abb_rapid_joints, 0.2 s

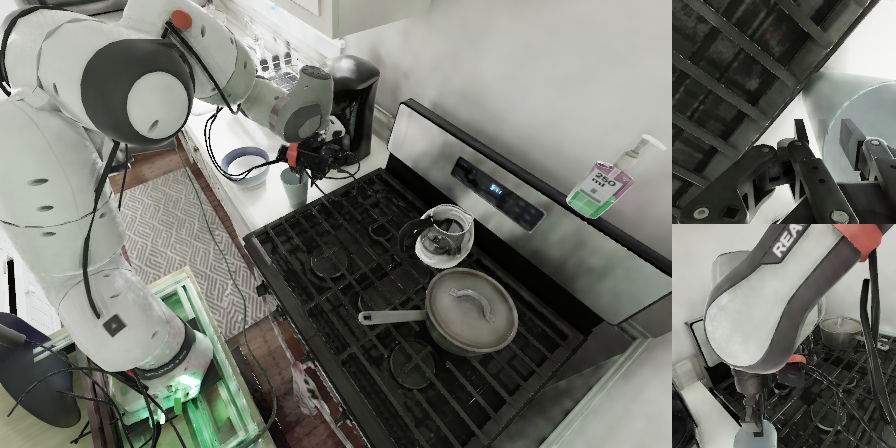R joints 15 15 9 -123 7 136 -22, 504 244 116, -9 11 -99, -64 75 14, 32. Camera 173 -386 793, 36 51 -78, 82 -57 0
MoveAbsJ [14.5,15.3,9.0,-122.6,7.3,136.1,-21.5], vmax, fine, tool0;
g_MoveTo 31.6;

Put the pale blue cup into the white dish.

MoveAbsJ [14.8,15.4,8.7,-122.3,7.2,135.8,-21.0], vmax, fine, tool0;
g_MoveTo 31.7;
